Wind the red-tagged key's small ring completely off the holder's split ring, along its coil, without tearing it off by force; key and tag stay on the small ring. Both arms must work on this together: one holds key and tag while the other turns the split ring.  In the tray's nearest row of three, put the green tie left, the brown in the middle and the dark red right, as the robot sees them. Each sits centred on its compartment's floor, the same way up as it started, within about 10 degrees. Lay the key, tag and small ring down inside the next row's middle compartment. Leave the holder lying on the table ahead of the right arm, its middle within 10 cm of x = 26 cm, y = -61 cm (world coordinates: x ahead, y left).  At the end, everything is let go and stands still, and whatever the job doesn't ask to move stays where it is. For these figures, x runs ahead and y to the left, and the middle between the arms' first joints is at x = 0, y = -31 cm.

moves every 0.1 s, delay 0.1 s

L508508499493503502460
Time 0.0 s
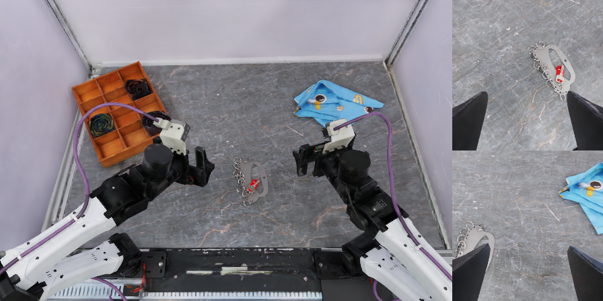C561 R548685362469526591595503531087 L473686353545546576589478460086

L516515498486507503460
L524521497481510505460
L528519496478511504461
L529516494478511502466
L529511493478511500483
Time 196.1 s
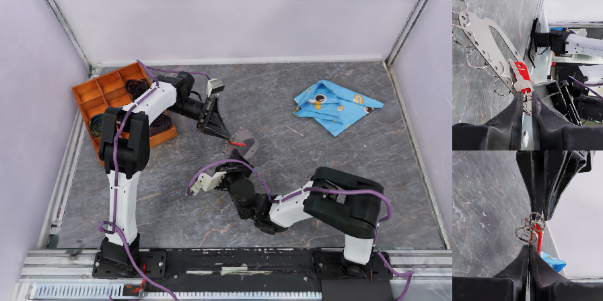C561 R496703369462511592538411526002 L494701380593527474520406474008

L498499501
L498499501502494498500
L497499501503487496500
L497497500504481494500
L500485505508479493500
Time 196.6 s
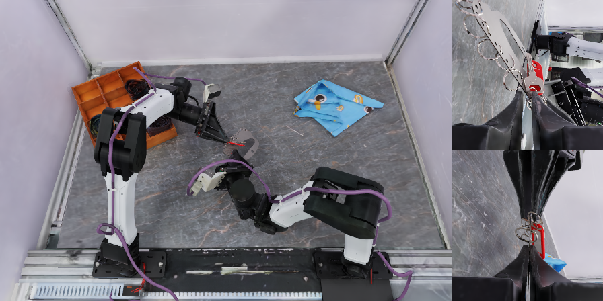C561 R496704368461512592537411527002 L492705378594526479522405479008

R502497502 L505482510511478492500
R503498502 L505485512511476491500
R502498502 L505486511511474491500
R501498501 L504486509511472491500
R500498501 L504485509511470491500
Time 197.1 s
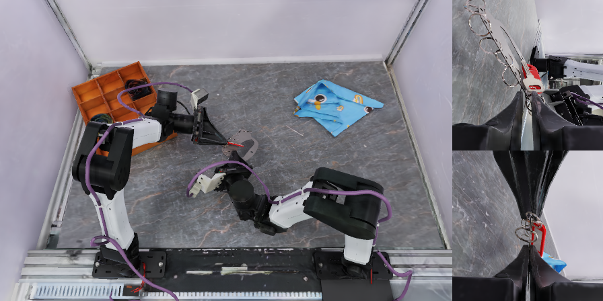C561 R496704368462512592537411527002 L491704377598521501521405478008

R500498501 L503485509510470491500
R500497501 L504485508510472490500
L506482505510474490500
L506479504510481491500
L505479503509487493500
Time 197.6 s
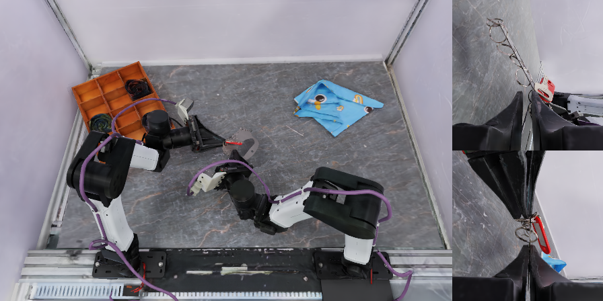C561 R496703368462511592538411526002 L491706379593515533523405480008

R498501499 L504479502507493495500
R499502499 L503481500506495496500
R498503498 L503483499505496496500
R498503498 L503483499505497496500
R499503498 L503484499506498496500
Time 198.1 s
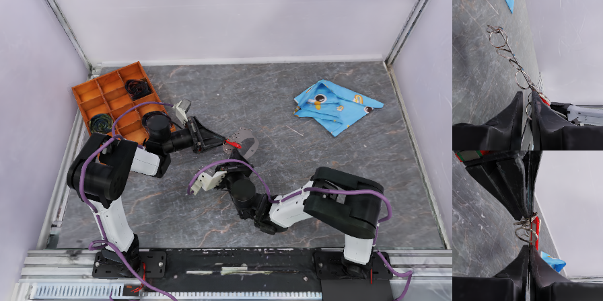C561 R496702369463510592540412525002 L491705380591513540522405479008

R499504499 L503484499506499497500
R500505499 L502486499506500497500
R499506499 L502488499505501498500
R499508499499499497499 L502490499504502498500
R500509499498499496499 L502492499503502499500
